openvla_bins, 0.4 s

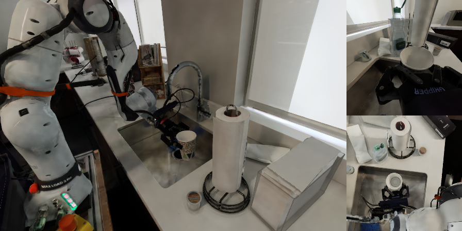R 63 121 755, 74 55 -39, -65 43 -63, 80. Camera 564, -9 -87 -49

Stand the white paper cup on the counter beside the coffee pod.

128 126 125 129 128 127 232
